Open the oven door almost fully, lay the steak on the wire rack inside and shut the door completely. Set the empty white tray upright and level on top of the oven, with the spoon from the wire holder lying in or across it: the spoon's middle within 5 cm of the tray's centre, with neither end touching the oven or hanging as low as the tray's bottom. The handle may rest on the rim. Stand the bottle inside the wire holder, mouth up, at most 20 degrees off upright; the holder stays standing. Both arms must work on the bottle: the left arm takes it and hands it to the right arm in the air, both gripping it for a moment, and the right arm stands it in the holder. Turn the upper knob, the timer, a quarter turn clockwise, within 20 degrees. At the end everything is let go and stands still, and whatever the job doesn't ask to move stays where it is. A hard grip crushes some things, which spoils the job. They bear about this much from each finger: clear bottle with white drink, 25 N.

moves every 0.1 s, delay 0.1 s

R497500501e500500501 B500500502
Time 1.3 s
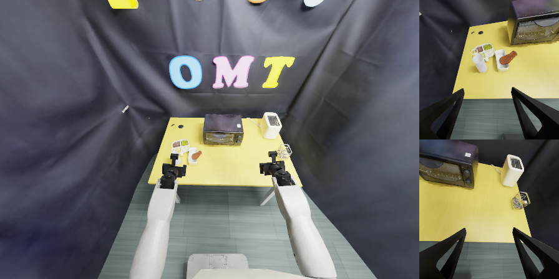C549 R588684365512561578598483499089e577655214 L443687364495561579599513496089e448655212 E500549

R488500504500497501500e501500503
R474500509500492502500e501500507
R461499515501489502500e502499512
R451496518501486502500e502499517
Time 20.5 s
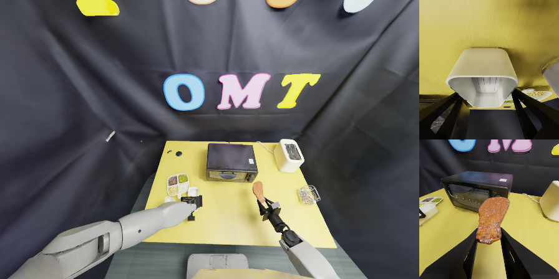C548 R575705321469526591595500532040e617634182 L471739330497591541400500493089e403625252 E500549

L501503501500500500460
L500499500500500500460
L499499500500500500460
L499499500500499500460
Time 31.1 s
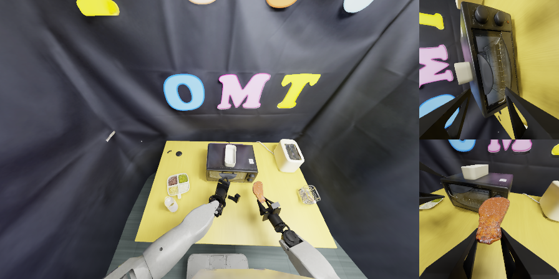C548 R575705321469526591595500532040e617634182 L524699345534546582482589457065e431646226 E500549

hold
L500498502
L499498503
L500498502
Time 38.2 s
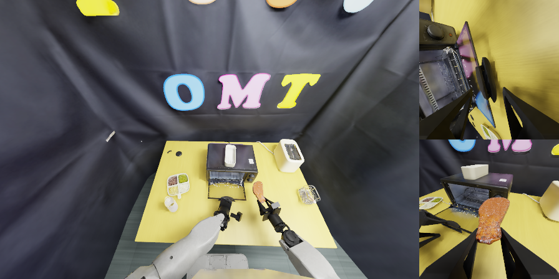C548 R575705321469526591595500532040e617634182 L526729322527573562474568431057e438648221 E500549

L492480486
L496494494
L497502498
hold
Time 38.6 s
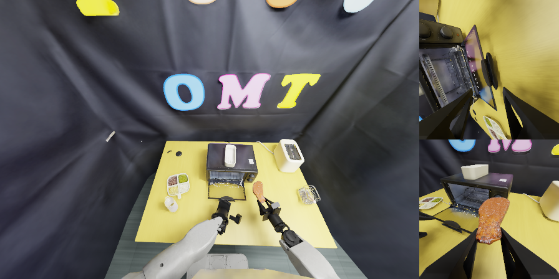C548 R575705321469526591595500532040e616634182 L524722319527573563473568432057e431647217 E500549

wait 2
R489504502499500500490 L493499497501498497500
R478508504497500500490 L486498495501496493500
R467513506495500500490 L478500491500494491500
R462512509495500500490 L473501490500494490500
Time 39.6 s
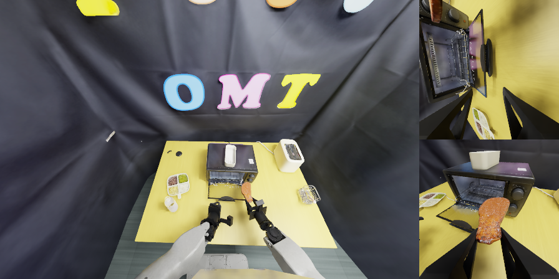C548 R557712324470535589595502531040e606641187 L512721314532567567496571430057e425644204 E500549

R475509519496500499490 L474496493501493489500
R475506525 L472503486499493490500
R478506531499500500490 L472500486500492487500
R485505528 L477498490501493489500
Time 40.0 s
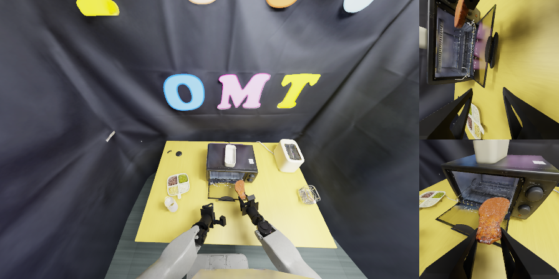C548 R548716332471539587595502531040e599645194 L502719312535559572517572433057e421641196 E500549

R488502531 L476500489500494491500
R489502535 L476498490500493489500
R491504533 L475497493500493489500
R489502535 L474500490500493489500
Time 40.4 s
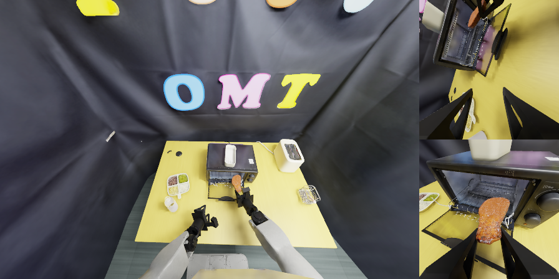C548 R546719342472540587595502530040e594648203 L493718309536554576532569435057e419639188 E500549

R488502537 L474498490501493488500
R489502534 L475499490500493490500
R491504532 L471500488500492488500
R491508530 L467497489501490485500
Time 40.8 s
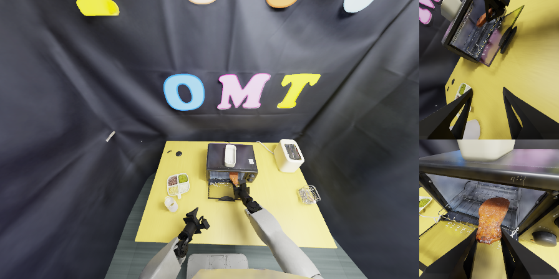C548 R542720356472540587595502530040e588650216 L483717306537546581552562441057e417635181 E500549

R493506520 L476500491500494491500
R494507516 L476502489499494491500
R494510517 L471497491501491486500
R495513510 L476498494501493490500
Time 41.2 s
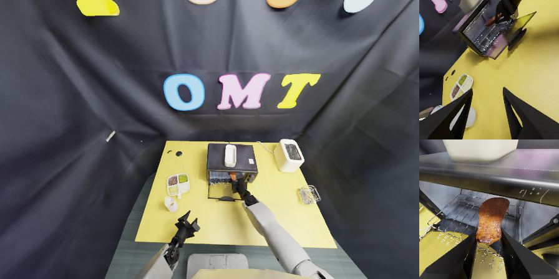C548 R542725363472540587595502530040e585650223 L471715303535539585569551449057e416632175 E500549

R495502506500499500520 L477505491500494490500
R496498503500499500520 L473504491500492486500
R497500501499499500519 L463505495501488484533
R498501499 L463510493500488484533
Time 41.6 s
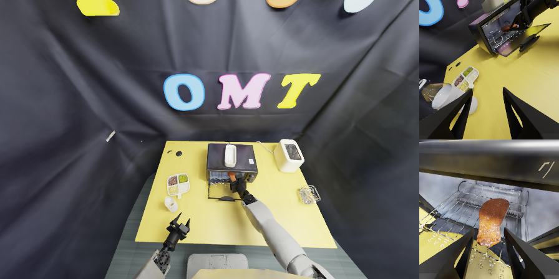C548 R541726364472539587595502530057e583650226 L462716300532533589580541456063e416631172 E500549

R498500500 L467513493500489483520
L470514495501490483500
L479510499501493490500
L483509500500494492500
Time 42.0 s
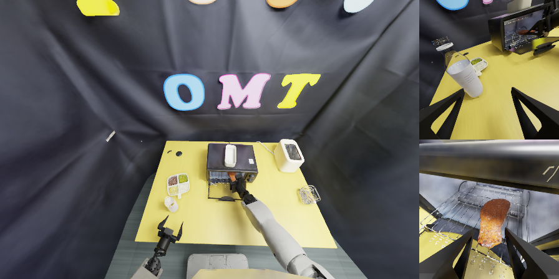C548 R540725364471540587595502531059e583650226 L448722297525527593593521469089e418631171 E500549

L484506503501494491500
L480506503502493491500
L485506502501495494500
L489504502501497495500
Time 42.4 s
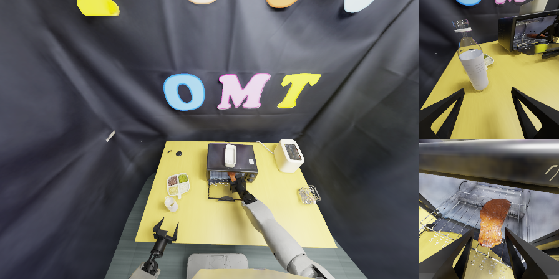C548 R540726364471540587595502531059e583650226 L441726296520523595597510478089e420633172 E500549

L491502503501497495500
L490501504501497496500
L491501503501497496500
L493502502501497496500
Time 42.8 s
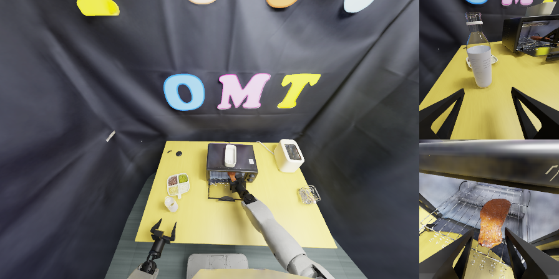C548 R540726364471540587595502531059e583650226 L438727296518522596598505480089e421633172 E500549

L493502502501497496500
L493501503501498497500
L495499504e508503500
L497498504e507503499
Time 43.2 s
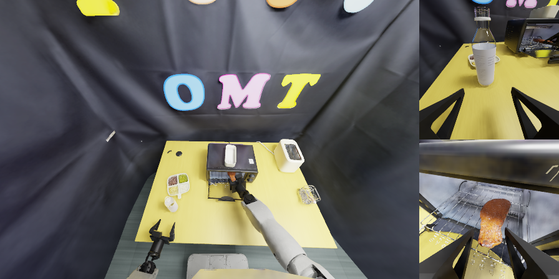C548 R540726364471540587595502531059e583650226 L435728297516521596599500483089e422634173 E500549

hold
L503500500
hold
hold
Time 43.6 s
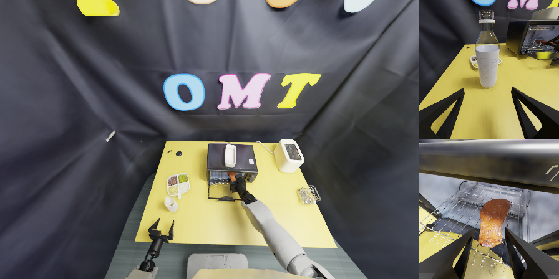C548 R540726364471540587595502531059e583650225 L435728297516520597599500484089e423635173 E500549

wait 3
R502497491500501500500
R503493483500503500500
R505490473501504500500
R509497461499505499500
R510501462498504498500
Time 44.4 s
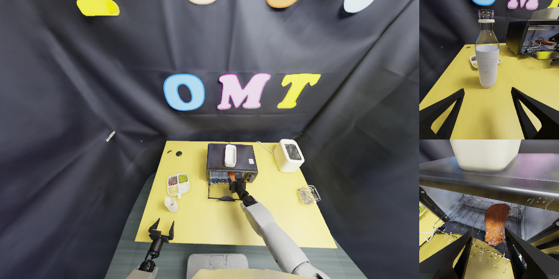C548 R539720360474537589596502528059e584650219 L435728297516520597599500484089e423635173 E500549

R509503463499504499460
R510503463499504499460
R511502462500504499460
R511503462500504499475
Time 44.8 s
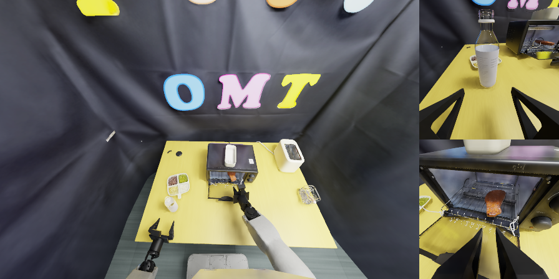C548 R543721345479540589597501522015e587649205 L435728297516520597599500484089e423635173 E500549

R512506460500504499494
R510507458499504499500
R508505473499503499500
R509510477500503500500
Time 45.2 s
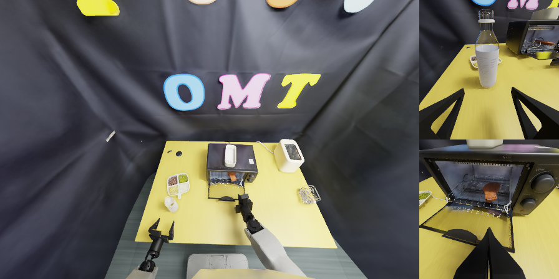C548 R546723331484541590598501518000e589647194 L435728297516520597599500484089e423635173 E500549

R511514476501503500500
R511512480
R510522486
R511533491
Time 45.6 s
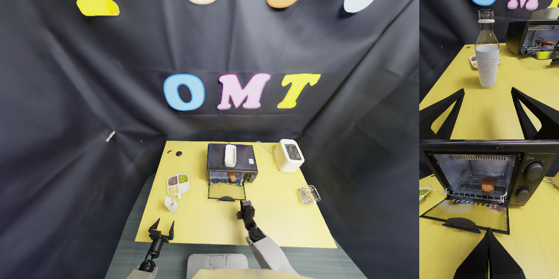C548 R549727324486540591599501515000e589646190 L435728297516520597599500484089e423635173 E500549

R509529495
R503521505
R498520510
R498515519
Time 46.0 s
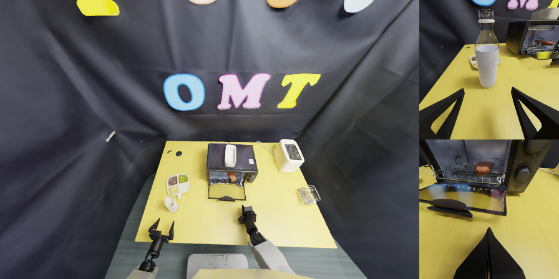C548 R553739321487541590599500515000e588647193 L435728297516520597599500484089e423635173 E500549

R499507525
R500499524
R500496520
R500494512
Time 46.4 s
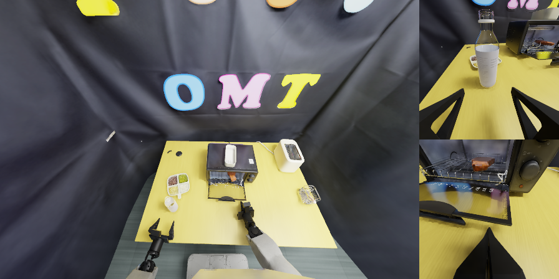C548 R552741331486540591599500515000e585649201 L435728297516520597599500484089e423635173 E500549

R500493508
R501489506504501500500
R502485504509501501500
R501476504513501502500
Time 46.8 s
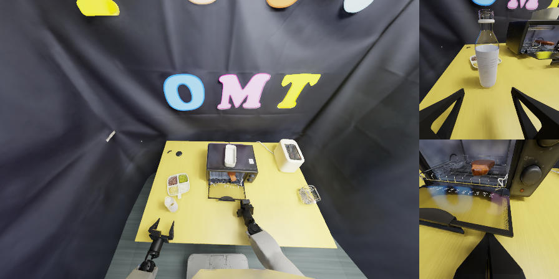C548 R552741332486540591599500515000e584649202 L435728297516520597599500484089e423635173 E500549

R501471504514501502500
R501466508512501502500
R502461513511500501500
R502454522508501501500
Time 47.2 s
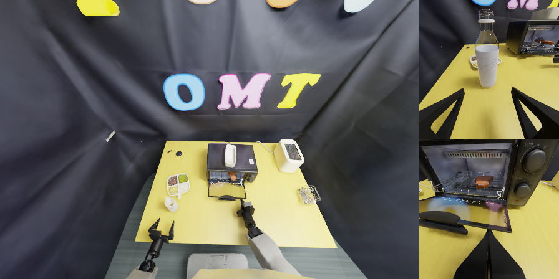C548 R552733331486528595599500514000e585649199 L435728297516520597599500484089e423635173 E500549

R502450529506502500500
R502452537504503500500
R503455543504503501500
R504464544504503501500
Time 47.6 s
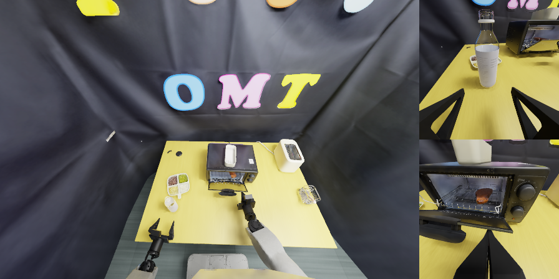C548 R552720339488525596599500512000e586649199 L435728297516520597599500484089e423635173 E500549

R505470542504503501500
R504477535503503500500
R503485521502503500500
R503490517502503501500
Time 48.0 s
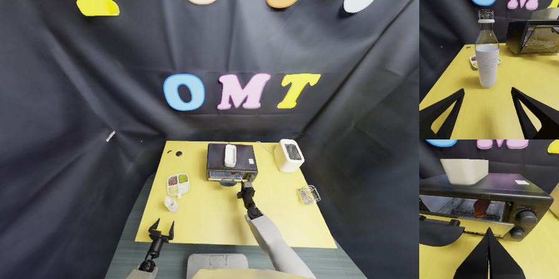C548 R552711353491523597600499510000e585650207 L435728297516520597599500484089e423635173 E500549

R503493516502503501500
R503493518
R503493516
R503495510
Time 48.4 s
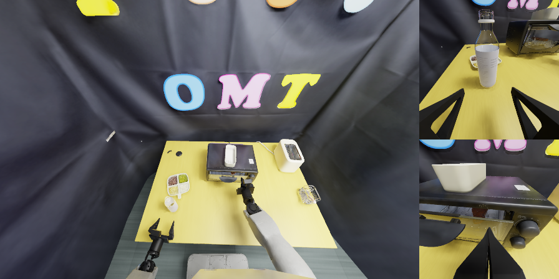C548 R552710357492522597600500508000e584650210 L435728297516520597599500484089e423635173 E500549

R503495508
R503496509501502500500
R503495511
R503495512
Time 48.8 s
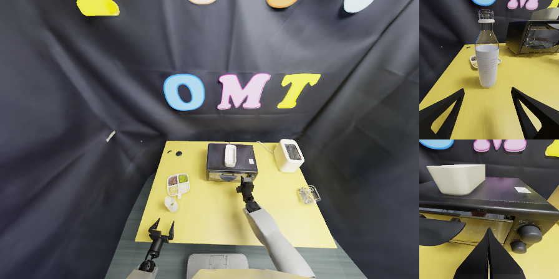C548 R552710360493522597600500508000e583651212 L435728297516520597599500484089e423635173 E500549

R503495510501502500500
R502496507
R502496505
R502495505
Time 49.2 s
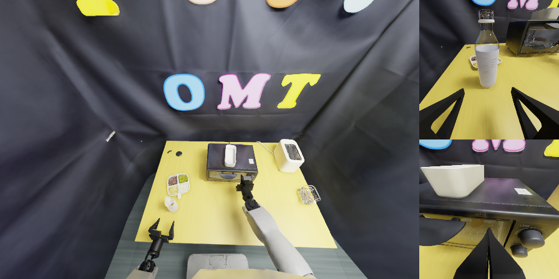C548 R553709362494522597600500506000e582651214 L435728297516520597599500484089e423635173 E500549

R502495505
R502495505
R502495505
R502495505
R502495505
R503495501501501497540
R505495496502501493540
R509496488503501486540
R513498481504500482531
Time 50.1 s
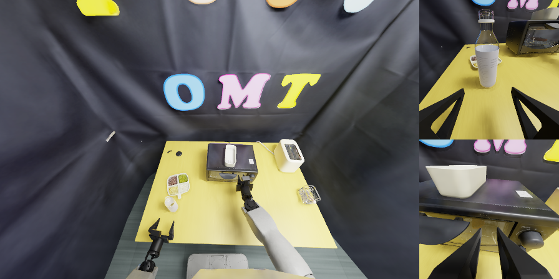C548 R552708361496520598600492506036e583651213 L435728297516520597599500484089e423635173 E500549

R516501481504499481517
R517507480503500480507
R521508486502500480500
R523506492503500481500
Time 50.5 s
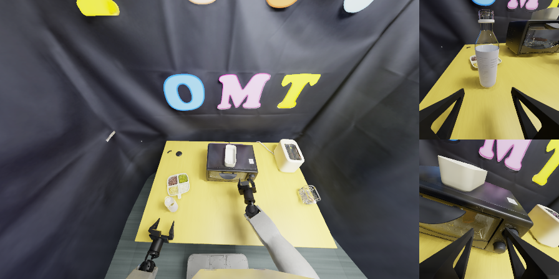C548 R558707355500513599593463505059e589649210 L435728297516520597599500484089e423635173 E500549

R527505496503500480500
R527505497503500480500
R522504500503499480500
R519502503504499481500
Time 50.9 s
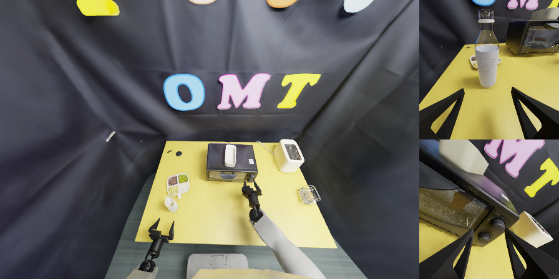C548 R566710353502510600581441504059e594649210 L435728297516520597599500484089e423635173 E500549

R513500508504500481500
R509499511504500480500
R504498513504500483500
R503497513503500486500
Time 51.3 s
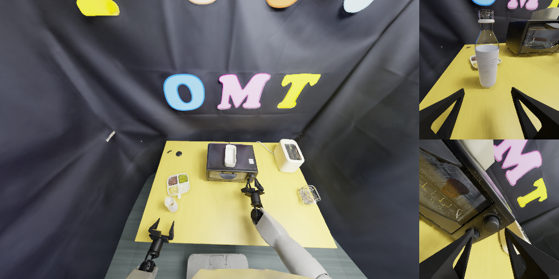C548 R570711355503503600562421501059e597648215 L435728297516520597599500484089e423635173 E500549

R504498510502500489500
R502498508502499494500
R503499507e493502504
R503499508e491502504
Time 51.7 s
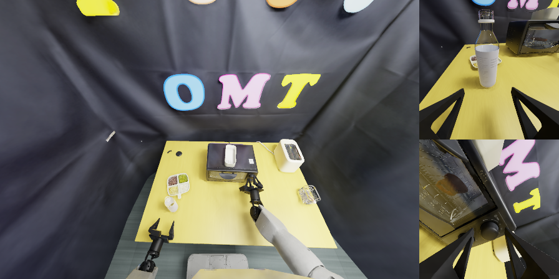C548 R571710359502500600550413499059e596648220 L435728297516520597599500484089e423635173 E500549

R501500507500501500500
R494501503500500500491
R496500501500500500491
R499500500500500500482
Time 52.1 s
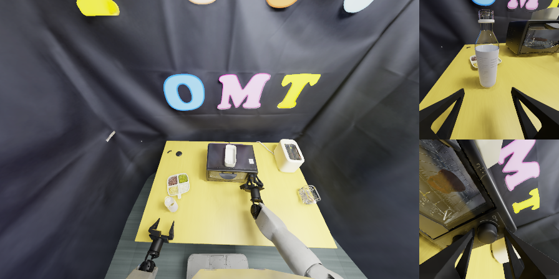C548 R571710361504500600550414498052e595648221 L435728297516520597599500484089e423635173 E500549

R500500500500500500482
R500500500500500500482
R501498500501500500482
R501498500501500500491
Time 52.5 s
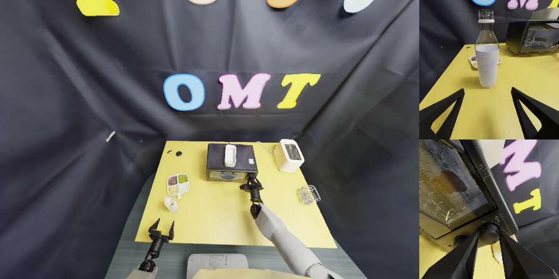C548 R571710361503501600550414499036e594649221 L435728297516520597599500484089e423635173 E500549

R501498500501500500491
R500499500501500512491
R501499500502500524490
R500499500502500540490
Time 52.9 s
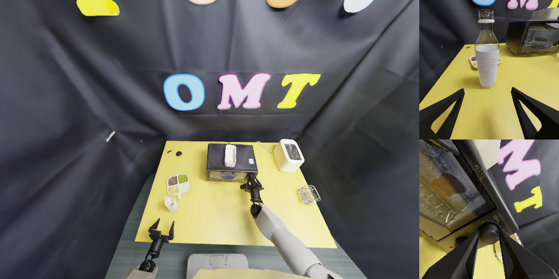C548 R571710361502500600563423499036e593649220 L435728297516520597599500484089e423635173 E500549

R500500499502501551490
R499501499502501552490
R499502499501501532490
R499501499501501534490
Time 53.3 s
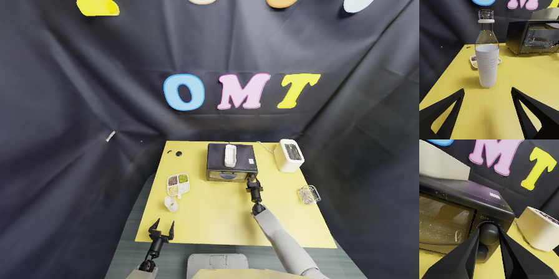C548 R571710361503500600597474497036e587650217 L435728297516520597599500484089e423635173 E500549

R499500500502500548490
R498501499502500557490
R498500500502500552490e476502496
R497499500503501548490e476502496
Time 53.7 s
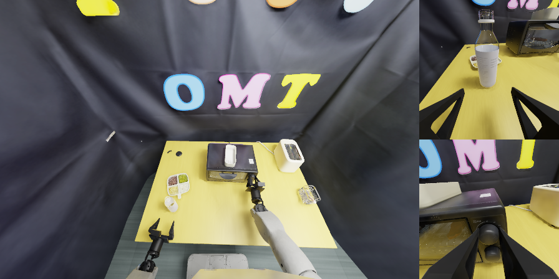C548 R571710361503500600598521497036e583651216 L435728297516520597599500484089e423635173 E500549

R497499500502501532490e482501498
R497499500501501516490
R497500500500500504490
R498501499
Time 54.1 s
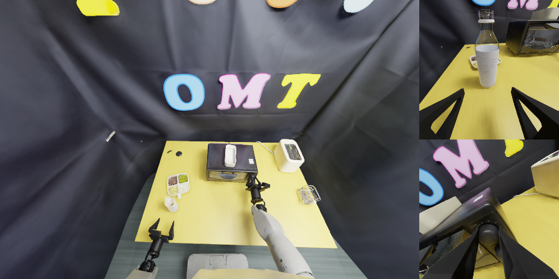C548 R572710361503500600586552497036e578651215 L435728297516520597599500484089e423635173 E500549

R498501500
R498501500
R498500500
R498500500
R498500500
hold
hold
R499501499
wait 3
R499500500500500500519
R499500500500500500519
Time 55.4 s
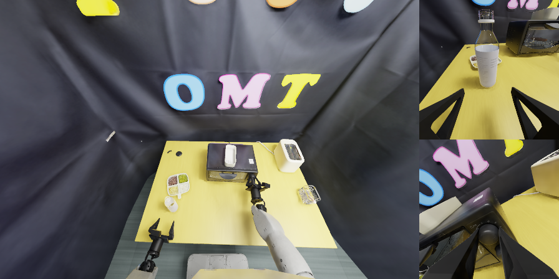C548 R572710361504500600585553497038e578651215 L435728297516520597599500484089e423635173 E500549

R498499500500500500514
R500497500
R503498500
R503498500
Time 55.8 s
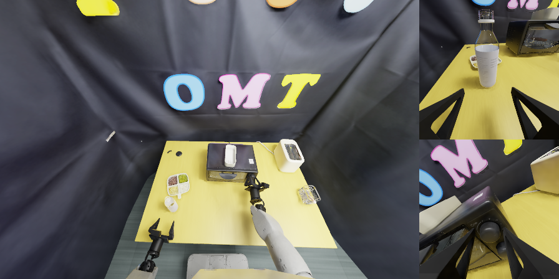C548 R571711361504501600584553496054e577651215 L435728297516520597599500484089e423635173 E500549

R502499500
R501499491
R500498481
R505495471499500499500
R510498462496500498500
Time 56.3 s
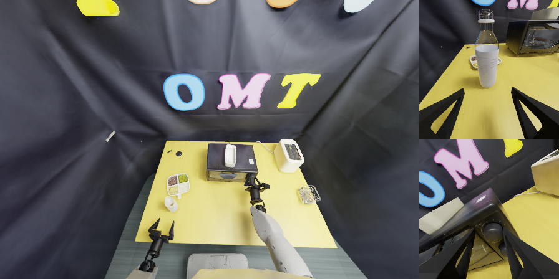C548 R570708358504500600584554497054e578651212 L435728297516520597599500484089e423635173 E500549

R511500469496500498500
R521499478493501496500
R530497483490501494500
R536488487491501494500
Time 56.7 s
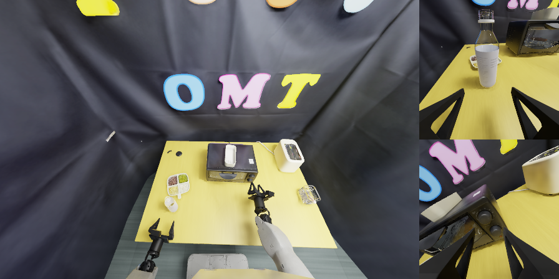C548 R576708346504510599587549491054e584649198 L435728297516520597599500484089e423635173 E500549

R540490486490501494500
R536493485489501494500
R535494483488500493500
R522497488492500496500
